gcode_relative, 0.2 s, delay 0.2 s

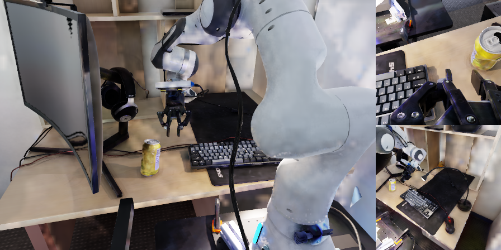R 462 219 110, -77 16 -61, 27 96 -10, 35. Camera -343 291 579, 87 -14 -47, -16 -99 0

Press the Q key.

G91 G1 X-6.1 Y-21.2 Z-1.7 A-4.9 B-4.0 C4.5 S0.2
